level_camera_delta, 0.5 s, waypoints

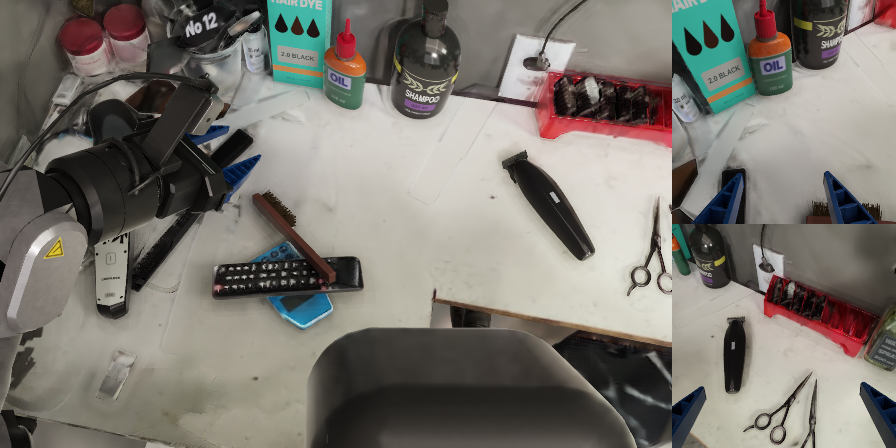R 446 598 347, -32 57 76, 92 -2 40, 101. L -96 716 479, 60 47 65, 72 5 -70, 50. Camera 831, 2 88 47, 100 -3 0

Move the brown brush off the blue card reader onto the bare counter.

L550499503496553536500
